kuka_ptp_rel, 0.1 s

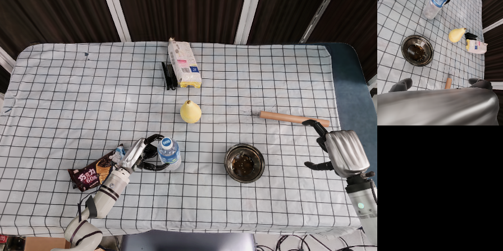R joints 24 -66 3 -89 -81 78 0, 424 -347 221, 39 59 -71, 83 11 55, 98, tips -19 67 139, -24 155 141, -27 81 82, -41 82 70, -57 80 61. L joints -18 -129 -63 -53 -21 -24 112, 443 31 98, 3 -97 -26, 100 3 1, 62, tips -16 81 130, -6 133 149, 9 80 90, 27 80 84, 43 78 76. Camera 209 -42 856, 40 0 -92, -2 -100 -1

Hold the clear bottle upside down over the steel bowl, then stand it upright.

R: GRIP(103.0)
L: PTP_REL {A1 -0.04, A2 -0.04, A3 -0.01, A4 0.04, A5 0.00, A6 0.01, A7 -0.05}
L: GRIP(18.5)
